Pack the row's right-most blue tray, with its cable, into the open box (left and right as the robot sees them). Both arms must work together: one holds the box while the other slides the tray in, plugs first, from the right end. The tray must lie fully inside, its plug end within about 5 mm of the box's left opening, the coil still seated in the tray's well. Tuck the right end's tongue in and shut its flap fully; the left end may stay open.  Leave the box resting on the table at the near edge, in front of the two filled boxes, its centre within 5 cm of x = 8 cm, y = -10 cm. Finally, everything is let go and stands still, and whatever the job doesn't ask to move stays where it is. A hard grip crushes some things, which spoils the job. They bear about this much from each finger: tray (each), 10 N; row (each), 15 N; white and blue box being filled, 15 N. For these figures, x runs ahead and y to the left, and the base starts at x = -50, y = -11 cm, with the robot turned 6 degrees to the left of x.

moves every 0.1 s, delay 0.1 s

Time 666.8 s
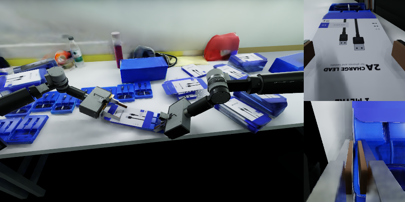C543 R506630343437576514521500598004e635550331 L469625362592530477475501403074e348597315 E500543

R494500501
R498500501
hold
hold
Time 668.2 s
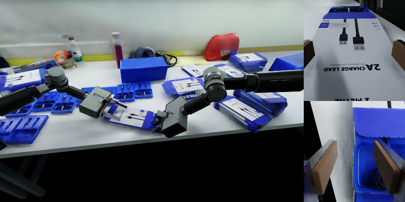C543 R504627343437577513519499598042e632550332 L469625362592530477475501403074e348597315 E500543

R507493507514473491522
R507498509515469490507
R507498509516467489500
R507498509516467489500
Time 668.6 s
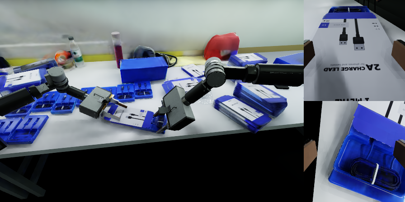C543 R508624346445583505477479595073e632549332 L469625362592530477475501403074e348597315 E500543

R507498509516467489500
R508498509516467489500
R507497509517467490500
R507497509517467490500
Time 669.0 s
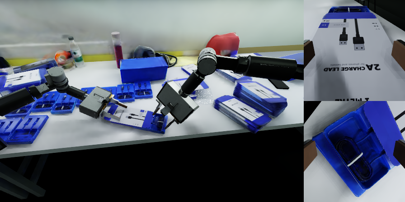C543 R511623350458591502430466563073e625548333 L469625362592530477475501403074e348597315 E500543

R507498509516467489500
R502510507511477492500e484493500
R498522504507487496500e488502501
R488518504503494498500
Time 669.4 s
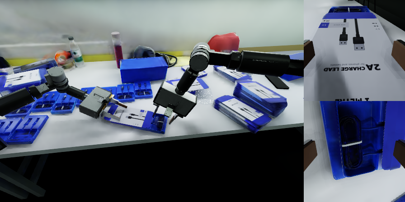C543 R513625354468595506408468523073e618546333 L469625362592530477475501403074e348597315 E500543

R477510505
R474505505
R475502505
R482501503
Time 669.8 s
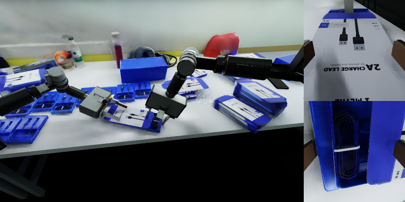C543 R504630356469595506407469520073e610548333 L469625362592530477475501403074e348597315 E500543

R490500501
R493498501500500499500
R493497501500500498500
R492497501500500496500 L500499500
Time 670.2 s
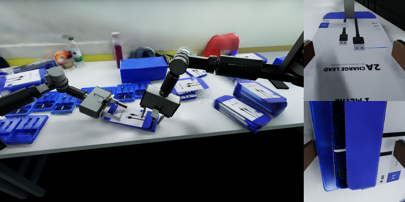C543 R500629357470595506407470520073e603549333 L469625362592530477475501403074e348597315 E500543

R492497502499500496500
R492499502
R493501501
R494502501
